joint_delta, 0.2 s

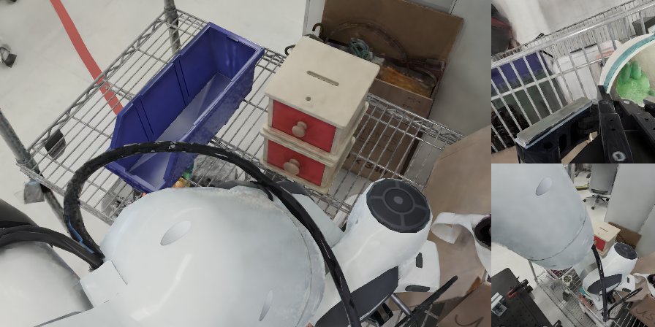R joints -14 39 -2 -112 2 151 -1, 593 -167 65, 2 0 -100, 29 96 0, 5. Camera 281 -184 907, 44 30 -85, 57 -82 0

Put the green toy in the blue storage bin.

R531520478556522451608495
